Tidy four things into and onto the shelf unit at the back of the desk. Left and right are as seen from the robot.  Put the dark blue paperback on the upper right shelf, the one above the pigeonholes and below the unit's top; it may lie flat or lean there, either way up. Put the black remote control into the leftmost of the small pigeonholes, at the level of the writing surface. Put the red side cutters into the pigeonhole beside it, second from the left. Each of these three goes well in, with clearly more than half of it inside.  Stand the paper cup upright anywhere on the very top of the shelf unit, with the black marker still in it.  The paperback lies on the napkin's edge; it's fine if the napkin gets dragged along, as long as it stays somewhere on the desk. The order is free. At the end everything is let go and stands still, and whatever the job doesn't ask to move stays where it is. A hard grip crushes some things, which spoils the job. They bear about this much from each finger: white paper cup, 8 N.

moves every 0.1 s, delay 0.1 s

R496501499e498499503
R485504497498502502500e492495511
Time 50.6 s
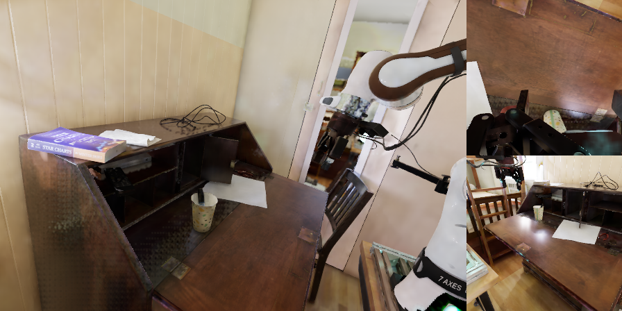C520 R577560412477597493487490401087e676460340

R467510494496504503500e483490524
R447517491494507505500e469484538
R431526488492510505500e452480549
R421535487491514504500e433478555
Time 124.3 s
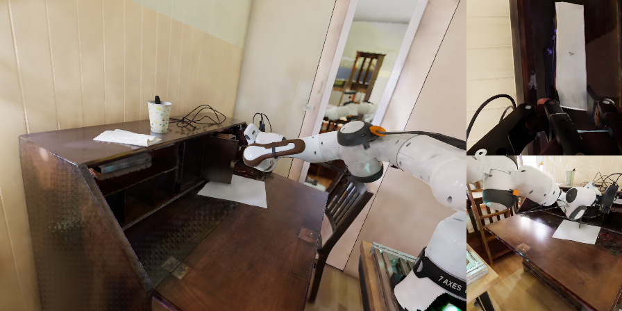C520 R505580546429518568513598487031e614544426

R503512503e501514498
R503511502
R502508501
R501504500
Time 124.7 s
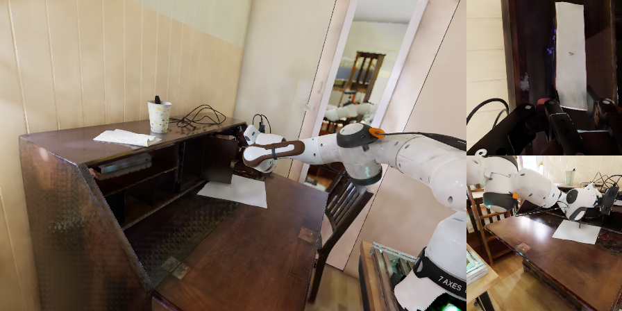C520 R505582547430519568514598487031e614546425

hold
R500497500
R500497499
R500498499
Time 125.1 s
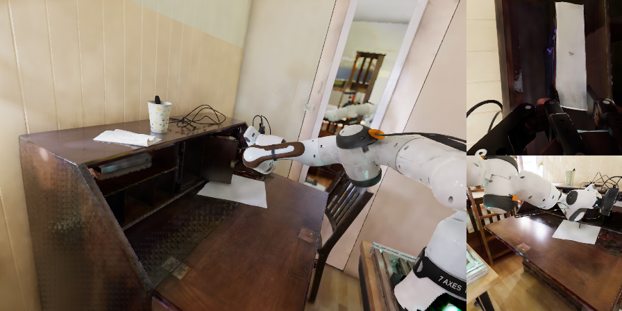C520 R505583547430519569514598487031e613547425

Re502501500
hold
R500502499500499501514
R500505499500499501507
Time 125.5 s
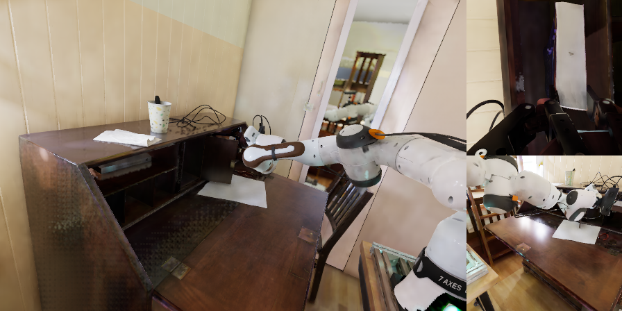C520 R505583547430519568514598487031e614548425

R501508500499500501516
R502513500498501501510
R501516500498501501518
R500516500498501501513
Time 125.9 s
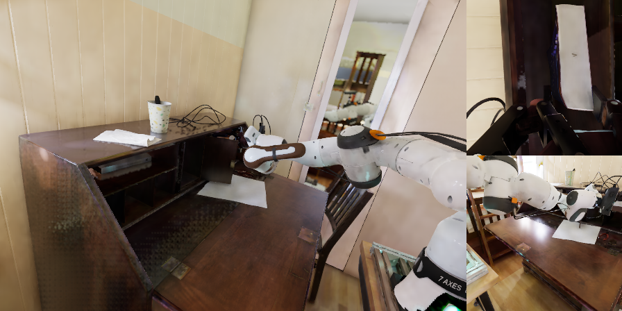C520 R505583547429518568514598488045e614549425

R500515500498501501521
R501515501498501501514
R500513501498501501522
R500511501498501500515
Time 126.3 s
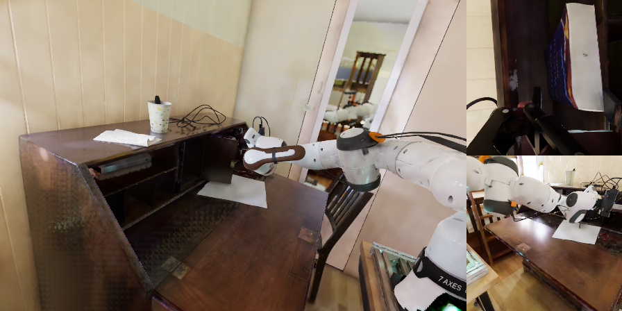C520 R505585547429518568514598488065e614551424

R501511501499501500520
R500510500499501500514
R500509500499501500507
R499509500
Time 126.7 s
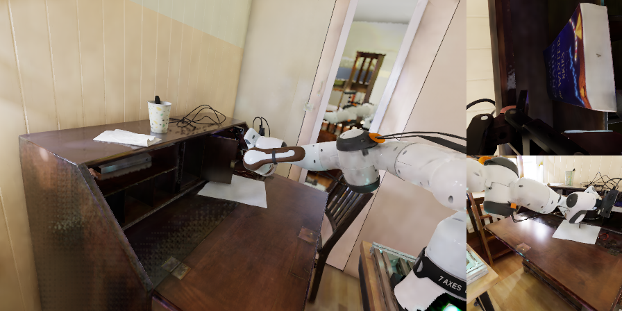C520 R506585547429518568514598488088e614551424

R506508493496500497500
R512507486493500494500
R519506482487502492500e514422515
R526502481482503492500
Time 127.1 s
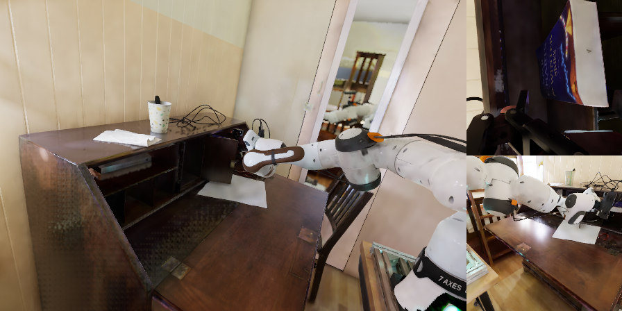C520 R505588545430521568515598485088e614548425

R531501485477506493500
R534504487475508495500
R534509486472510495500
R532512485471511496500
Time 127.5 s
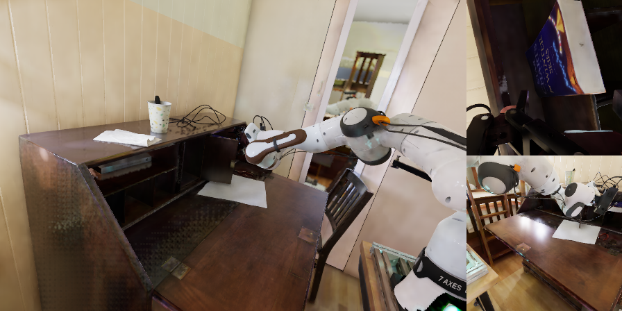C520 R508587543433535566516593467088e614529427

R532513485471512496460
R533511486472512497460
R537513487473514498460
R541516488474516499460
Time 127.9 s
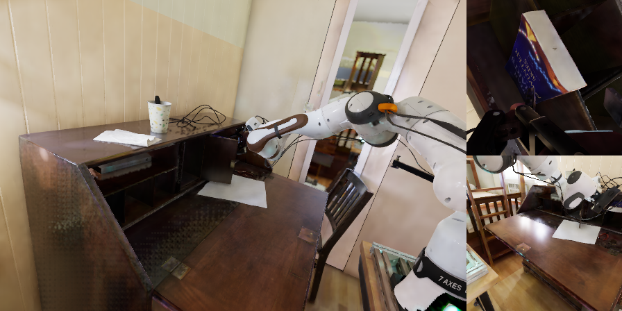C520 R512589540439552560512581443070e613516425

R544518489475518500460
R545519489476519500468
R544519489476519501478
R544518489476519501488
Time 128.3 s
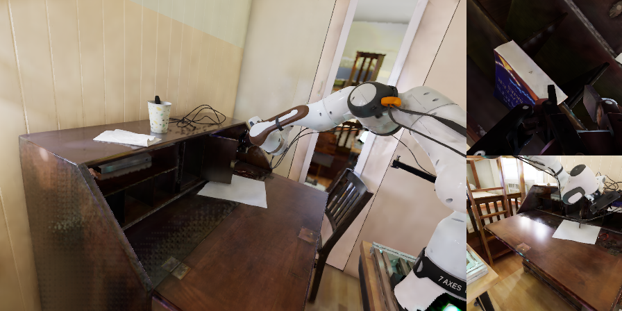C520 R518594539446564555501566425030e612509422

R544517488476518502500
R545516488476518503500
R545515488476517505500
R544516487475516507500
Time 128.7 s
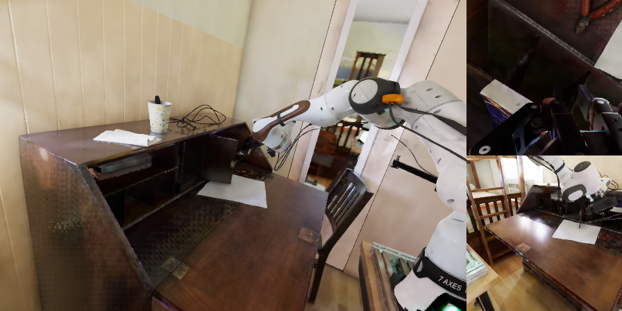C520 R525599537450573547486547413023e612505421

R544516487475515509500
R541515486477513509500
R534511487482510508500
R529509487485509507500
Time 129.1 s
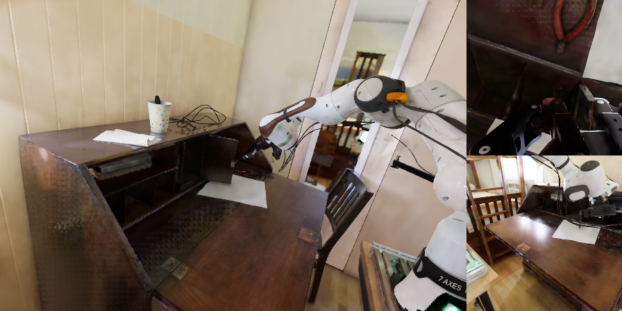C520 R534603535449577537472526408023e617503422

R524508487486508507500
R522508487487507506500
R521508488488507506500
R520508490490506504500
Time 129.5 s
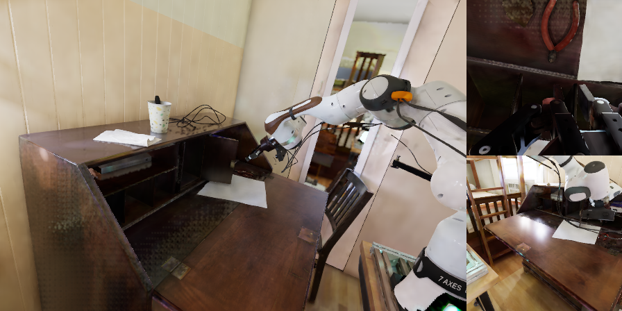C520 R537605533446578532466514407023e621503423

R519508491491506504500
R519509491490506504500
R519509491490506505500
R517509493492505504500
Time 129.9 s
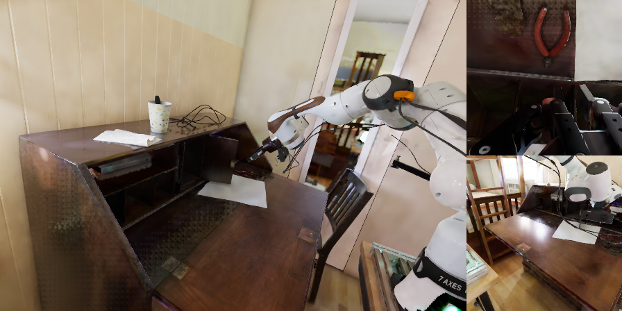C520 R539605532444578528462506408023e624503423

R516507494495504502500
R513507495496503501500
R511506494497503501500
R511506494497502501500
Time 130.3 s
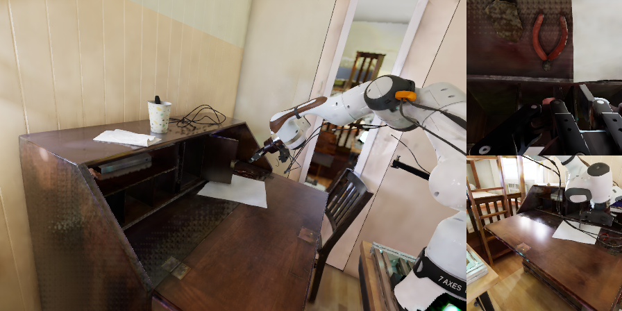C520 R541606532442577527461502408023e625503424

R512506495497503501500
R512505496497502500500
R509502498
R505499498
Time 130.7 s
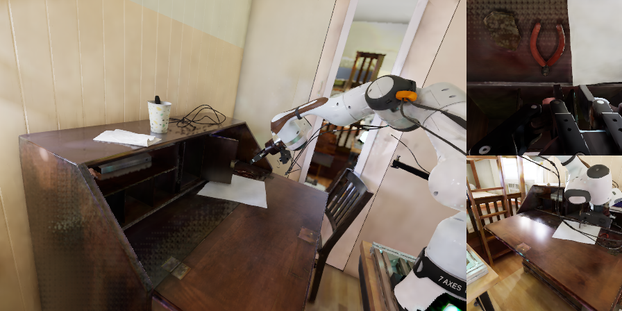C520 R543608531442578526459500409023e626503424

R501498498
R499497498
R499497498
R500497498
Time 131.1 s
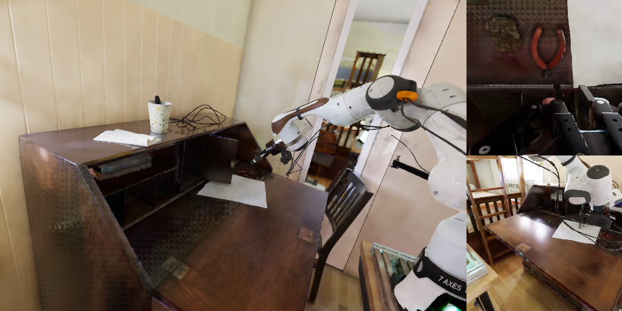C520 R543608531442578526458499409023e627503424

R501498499
hold
hold
hold
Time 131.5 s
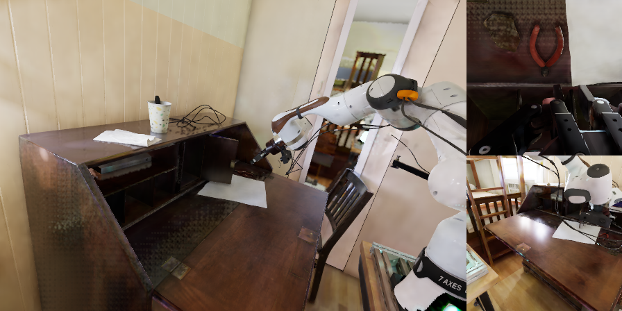C520 R543607530442578525459499409023e627502424

R502501500
R502501501
R502501501
hold
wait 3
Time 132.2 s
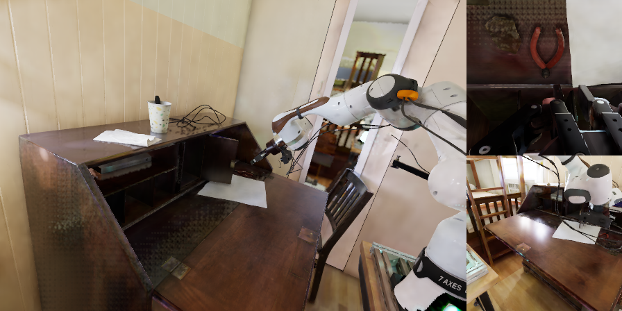C520 R544608530443578525459499409023e627502424

hold
R496511501
R492522503501500501500
R489533505
R487539508
R487539512503501502500
R488535516504501502500
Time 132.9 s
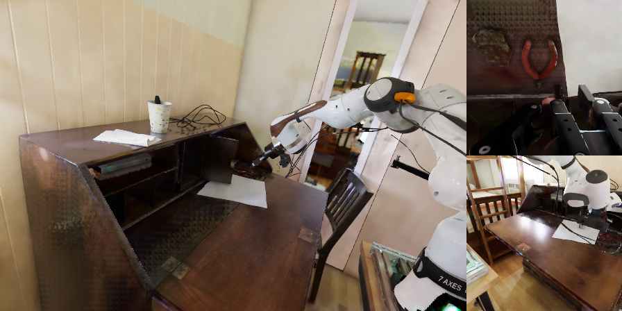C520 R542614528442579523459496409023e626505425

R489530517505501502500
R490525518505500501500
R492519517505500501500
R493517517505500501500
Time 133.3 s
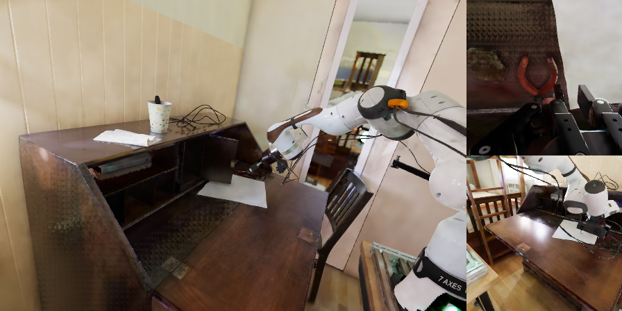C520 R540621528442578523458495409023e624511426

R494516516505500501500
R495517515505500500500
R495518514505499500500
R494519514505499500500
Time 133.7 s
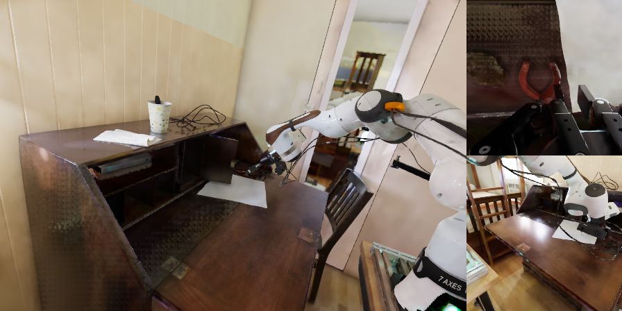C520 R540623529441578523458495410023e624514427

R495516514505499500500
R496514513505499500500
R497511513505499500500
R498509512505500500500
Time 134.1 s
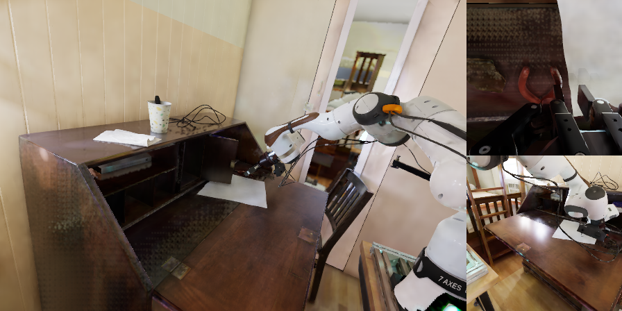C520 R539625530441578523458495409023e623516427

R498509512505500500500
R498509511505500500500
R498508510504500500500
R497506507503500500500
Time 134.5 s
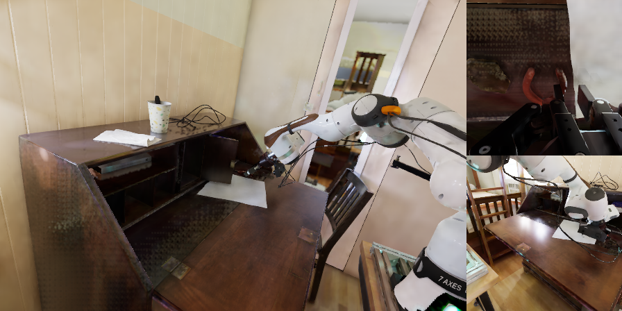C520 R539627531442577525458498409023e623518428

R497502505
R498499503
R499497501
R500498499
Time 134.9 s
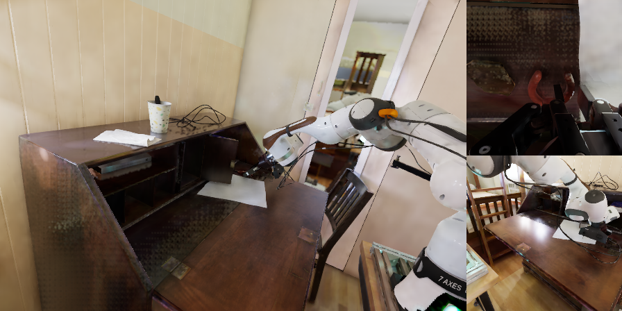C520 R538628533442577527458500409023e622521428

R500498498
R500499498
R501499498
R502499498
R502499498
R502499498
R502499498
R502499498
R501499498500500500477
R501500498500500500477
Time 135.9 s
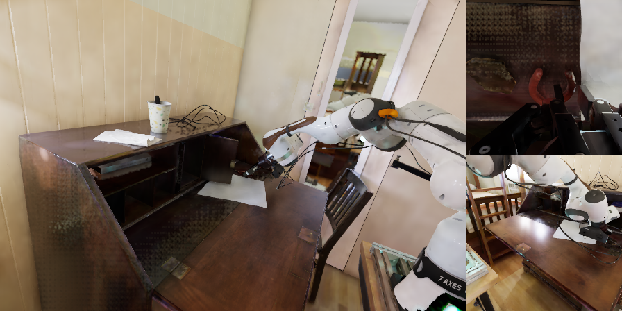C520 R538628533442577527458500409021e622521428

R501500498500499500479
R501500498500499500490
R501500498500499500491
R501500498500500500491
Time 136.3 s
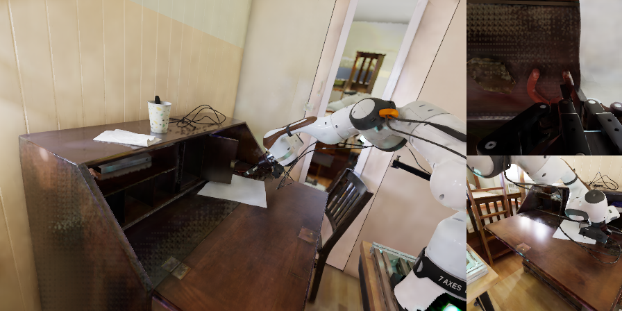C520 R538628533441576527458500409009e622521428

R500500499499500500491
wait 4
R503488496499500499491
R507476493499501498491
R507476493
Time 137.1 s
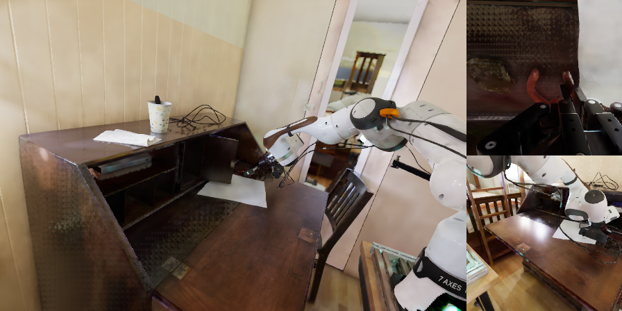C520 R538627533441576527458500409009e623520428

R506479495
R505486497
R504493498
R503497499
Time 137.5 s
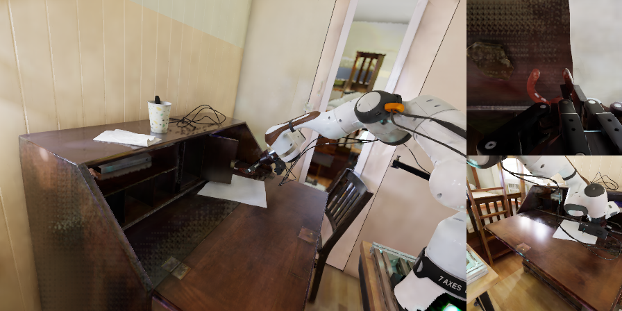C520 R539622531442577526459500409009e624515427

R503497500
R502497502
R501496502
R500497502
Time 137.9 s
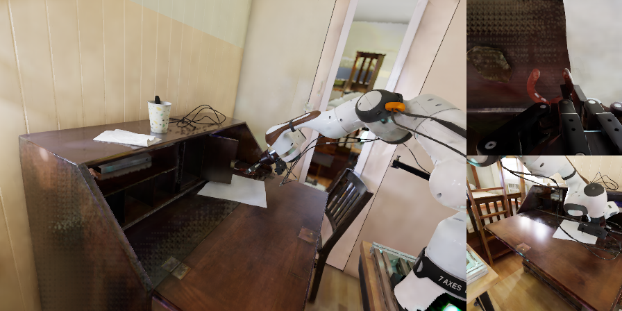C520 R540622531442577526458499409009e624514427

R499498501
hold
hold
R498501501
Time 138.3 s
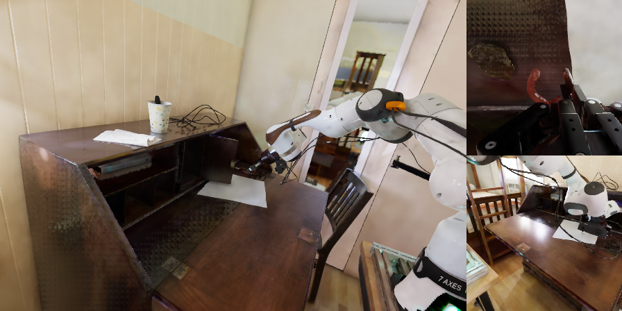C520 R540621531443578526457499410009e624513427

R498501501
hold
hold
hold
hold
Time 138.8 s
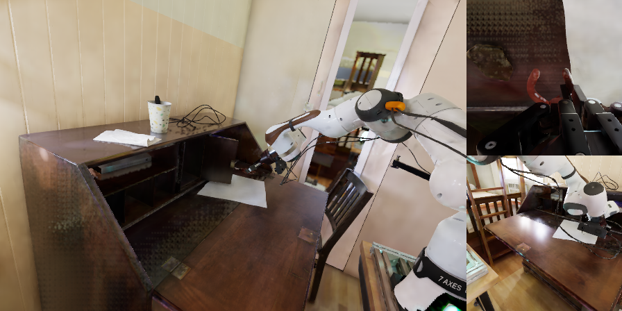C520 R540622531443578527457499410009e623512427

hold
R507495490498503497491
R515490477496506494491
R520486467495508492491
R522484456494509490491
R524485449493509489491
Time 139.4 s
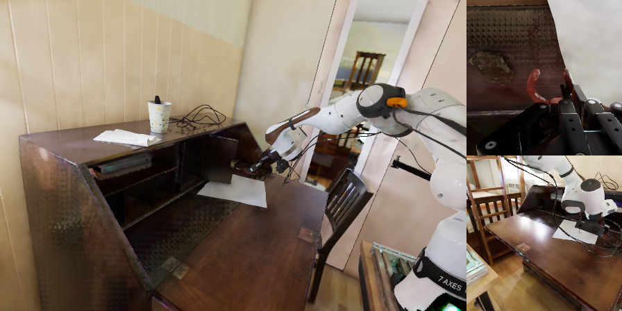C520 R543620528447580528452499412009e622507424

R526487444493510488491
R522491452494508490491
R517492450495506492491
R511493447495505493491
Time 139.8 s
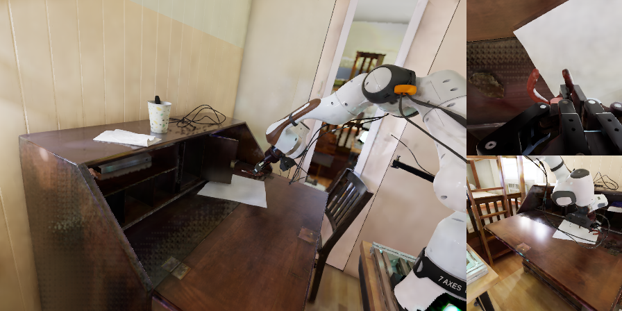C520 R548616516458586528444499417009e617494417

R508494442495505493491
R505495451496504494491
R497494450497502495491
R491494449497500496491
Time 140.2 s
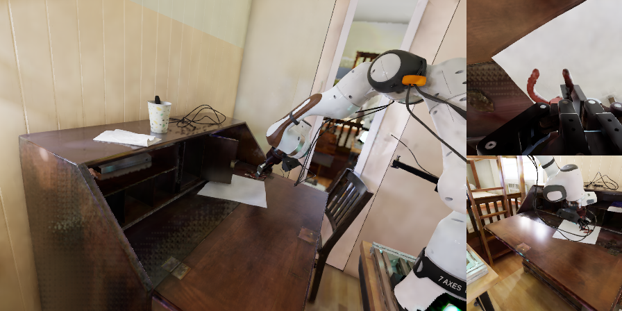C520 R550615504465590526439499421009e614485410

R487496446497499497491
R489497455498499497491
R487498455
R485498454
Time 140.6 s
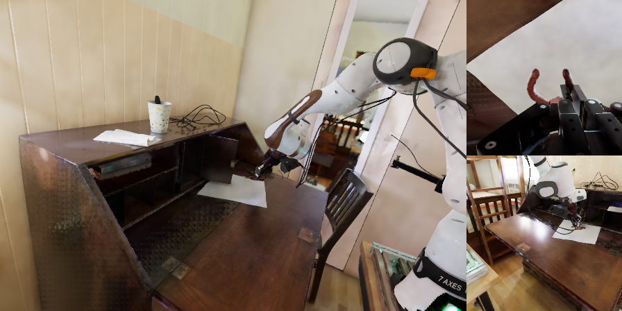C520 R546613493467591525439499421009e610480404

R482498450499498498491
R485498457
R482498456
R480498456
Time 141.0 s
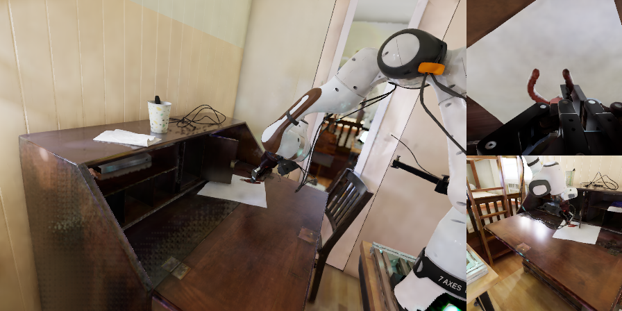C520 R541612482468592525439500421009e607476399

R477499453499498499491
R481500460
R479500460499497500491
R477500460499497500491
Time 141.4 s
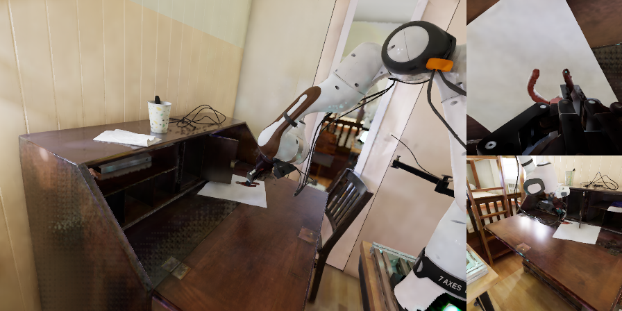C520 R534612471468592524439500421009e603474394

R473501457500497500491e485496481
R477501463500497500491
R474502462500496500491
R472503462500496500491
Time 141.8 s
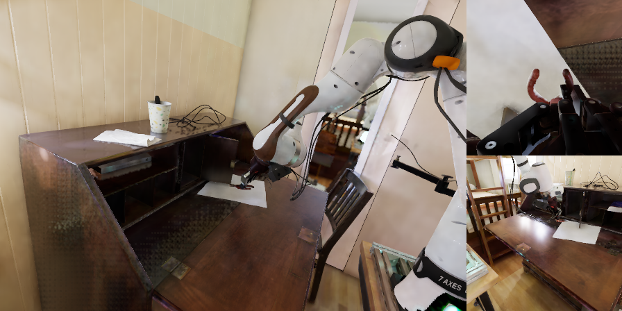C520 R527611462468592524440499420009e600473389

R469504461500496501491
R474504467500497501491
R472505466501497501491
R470507466501496501491
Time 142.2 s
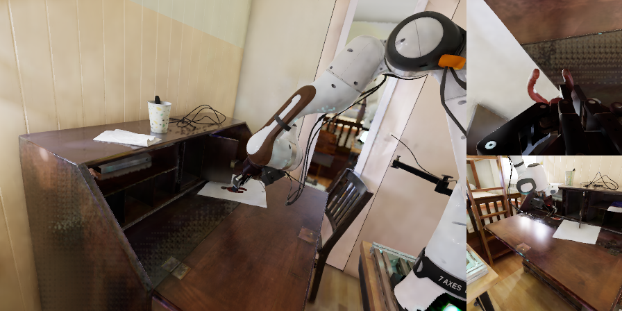C520 R519611453466591524441499419009e596473385

R466508463501496501491
R471510469501496500491
R470512469501497500491
R467513469501497501491
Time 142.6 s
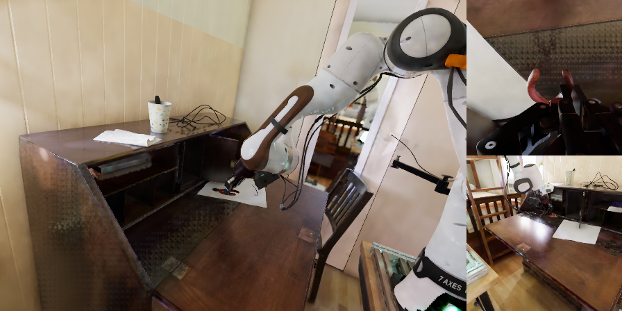C520 R511610444464590524443499418009e592473380

R462514467501496501491
R466514473501496501491
R464515472501496501491
R463515471501497501491
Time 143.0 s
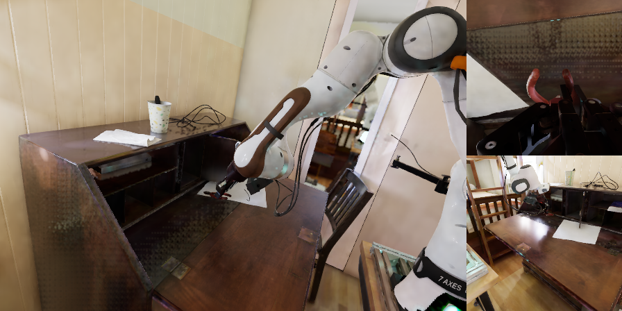C520 R503611435462589524444499417009e588474375

R459516468501497501491
R464515473501497501491
R463516471502496501491
R462516471502496501491
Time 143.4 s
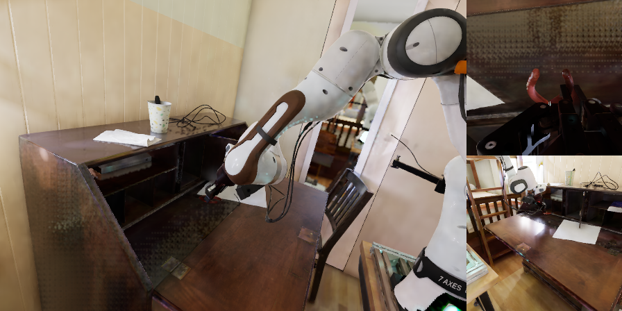C520 R494611427460589524446499416009e583477370

R460516469502496501491
R465516474502496501491
R464517471501496501491
R463518470502496501491
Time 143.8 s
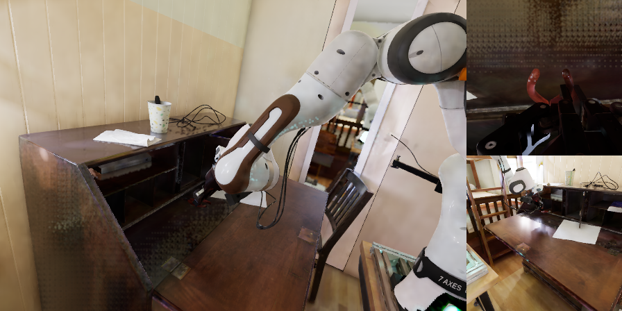C520 R485611419458587525447499415009e579479364

R459518468502496501491
R465517472502497500491
R462519473502496501491
R459521474502496502491
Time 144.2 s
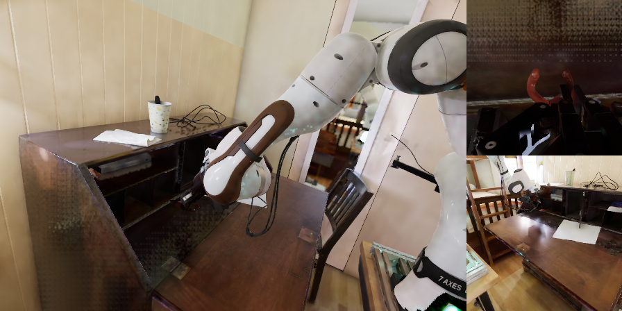C520 R476612412456586526449499414009e575483358

R454523474503495503491
R463523481502496502491
R460525491504496505491
R456528501506496508491
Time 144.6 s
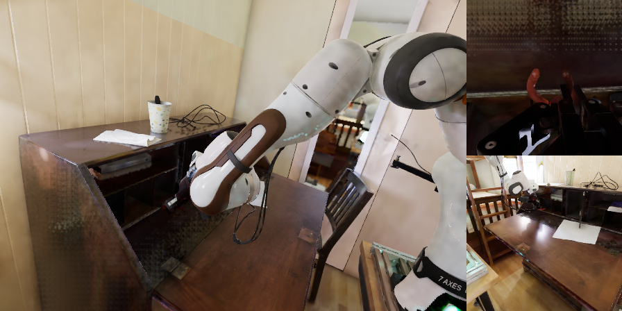C520 R466613405452584526451499413009e571489354

R450530508507496510491
R458531506505496508491
R456532509503495505491
R454530512502495503491
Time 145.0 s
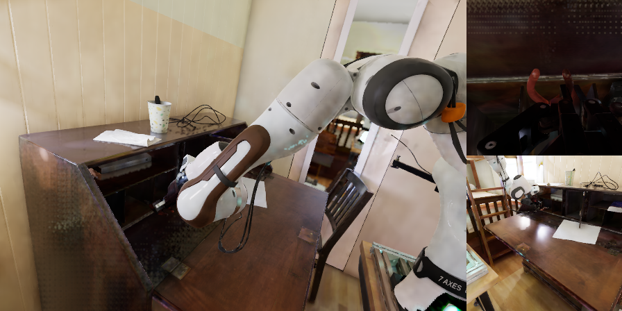C520 R456616408445578531451500413009e566498355

R452527513501495503491
R457526511501495501491
R463527509501495500491
R468528507500496499491
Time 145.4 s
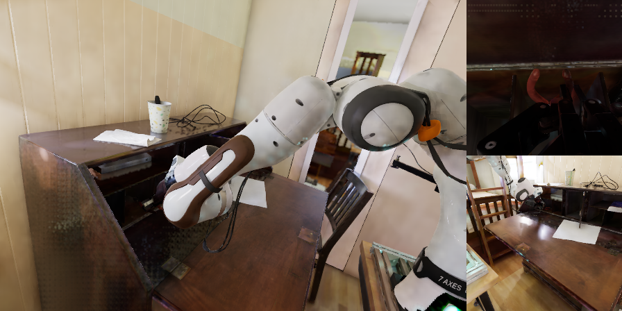C520 R445617413442575531452499412009e562507357

R472528504500496499491
R476527502500497498491
R480526501500497498491
R485525498500497498491
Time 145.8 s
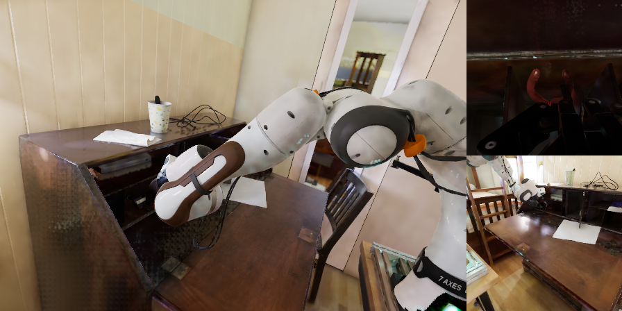C520 R439619416441574531452499412009e560514358

R487525497500497498491
R489526497500497497491
R489527497500497497491
R489527497500497497491
